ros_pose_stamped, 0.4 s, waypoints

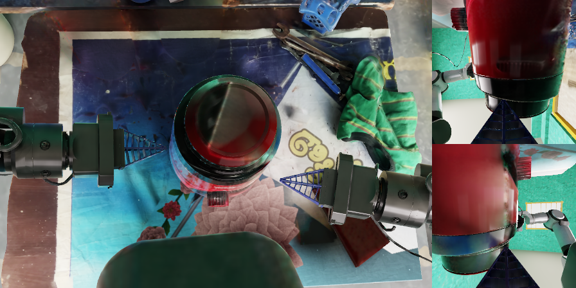R 232 -207 192, 28 93 -23, -96 29 1, 0. L 305 5 202, -3 -97 -24, 100 -3 0, 0. Camera 148 -13 977, 20 -10 -98, -10 -99 8
right_pose: {position: {x: 0.2315, y: -0.2069, z: 0.1917}, orientation: {x: -0.466, y: 0.632, z: 0.371, w: 0.496}}
right_gripper: {position: 0.0000}
left_pose: {position: {x: 0.3055, y: 0.0050, z: 0.2023}, orientation: {x: 0.566, y: 0.549, z: -0.440, w: 0.429}}
left_gripper: {position: 0.0000}

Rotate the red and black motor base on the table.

right_pose: {position: {x: 0.2248, y: -0.1963, z: 0.1872}, orientation: {x: -0.470, y: 0.635, z: 0.366, w: 0.491}}
left_pose: {position: {x: 0.2984, y: 0.0041, z: 0.1913}, orientation: {x: 0.574, y: 0.549, z: -0.439, w: 0.419}}
